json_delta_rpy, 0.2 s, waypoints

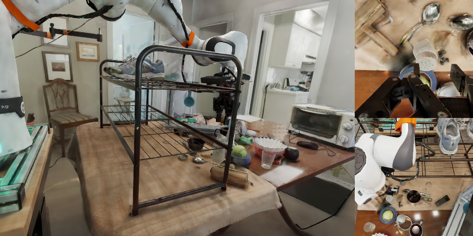R 724 -66 177, -9 -2 -100, 2 100 -3, 49. Camera 201 -661 358, 45 86 -23, 89 -45 7

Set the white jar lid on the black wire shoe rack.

{"arm": {"position": {"x": 9.3, "y": -3.2, "z": -49.5}, "rotation": {"roll": 1.7, "pitch": 2.4, "yaw": 1.0}, "grip": 0.72}}
